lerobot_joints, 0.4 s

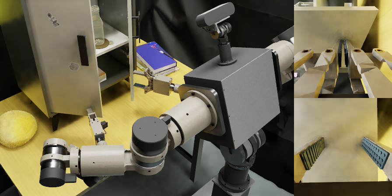R joints 150 -109 11 59 -60 -49 4, 613 51 196, 90 44 0, 0 0 -100, 68. L joints -27 38 78 -123 68 86 -57, 581 339 175, 93 -38 0, 0 0 -100, 4. Base. Camera -449 936 1248, 56 -51 -65, -67 -74 0
{"right_j1.pos": 150.3, "right_j2.pos": -109.3, "right_j3.pos": 11.3, "right_j4.pos": 59.4, "right_j5.pos": -59.8, "right_j6.pos": -49.0, "right_j7.pos": 4.2, "right_grip.pos": 90, "left_j1.pos": -26.7, "left_j2.pos": 37.9, "left_j3.pos": 78.2, "left_j4.pos": -122.5, "left_j5.pos": 68.3, "left_j6.pos": 85.9, "left_j7.pos": -57.2, "left_grip.pos": 6, "forward.pos": 0.0, "left.pos": 0.0, "turn_left.pos": 0.0}

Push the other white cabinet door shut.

{"right_j1.pos": 152.9, "right_j2.pos": -111.3, "right_j3.pos": 11.6, "right_j4.pos": 54.2, "right_j5.pos": -59.5, "right_j6.pos": -48.0, "right_j7.pos": 7.1, "right_grip.pos": 90, "left_j1.pos": -23.8, "left_j2.pos": 41.6, "left_j3.pos": 71.8, "left_j4.pos": -121.2, "left_j5.pos": 62.2, "left_j6.pos": 85.5, "left_j7.pos": -55.0, "left_grip.pos": 6, "forward.pos": 0.1, "left.pos": 0.0, "turn_left.pos": 0.0}
